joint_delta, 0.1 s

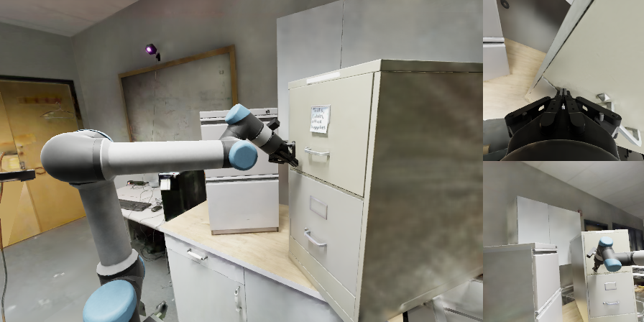R joints -219 -93 97 -144 -89 -46, 571 -285 479, 60 -47 -65, -7 -84 54, 1. Camera -184 -544 678, 81 53 -23, 54 -84 -5

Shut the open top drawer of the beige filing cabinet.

R500502498493500499530
